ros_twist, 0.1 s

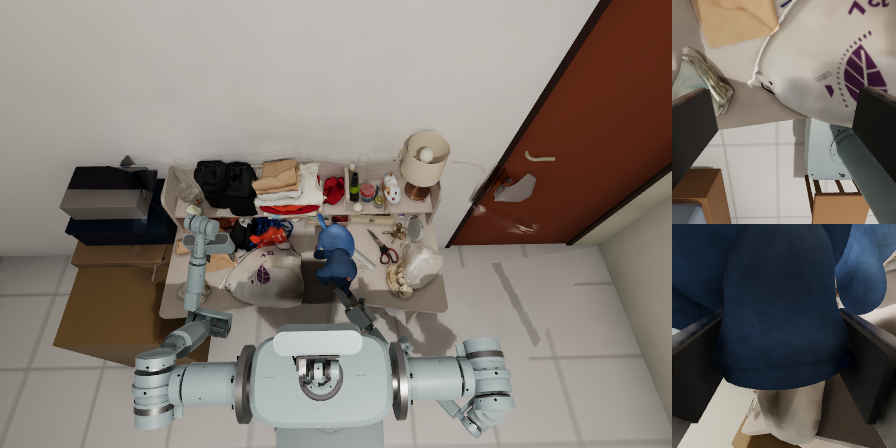R 378 -60 145, 81 58 10, 39 -39 -84, 58. L 478 401 257, 4 -2 -100, 1 -100 2, 88. Camera -82 -28 1537, 48 -1 -88, -2 -100 0

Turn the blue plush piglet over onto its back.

right_twist: {linear: {x: 0.006, y: -0.048, z: 0.074}, angular: {x: 1.44, y: 0.53, z: -0.08}}
right_gripper: {position: 0.018}
left_twist: {linear: {x: 0.000, y: 0.000, z: 0.000}, angular: {x: 0.00, y: 0.00, z: 0.00}}
left_gripper: {position: 0.088}
